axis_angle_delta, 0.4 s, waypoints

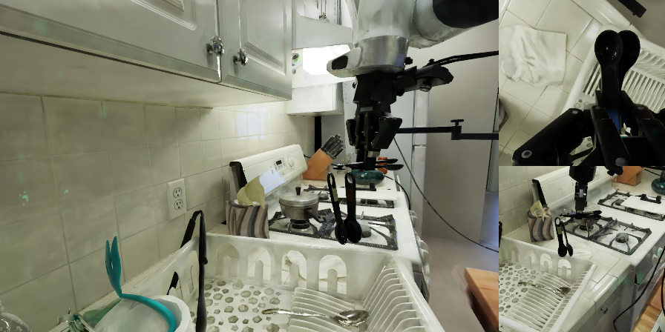R 382 11 297, 7 4 -100, -56 83 -1, 21. Camera 366 525 373, 46 -87 -16, -89 -46 -4

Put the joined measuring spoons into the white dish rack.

position: -0.4 11.3 -1.3; rotation: 0.00 0.06 -1.00 18.0; gripper: 0.0
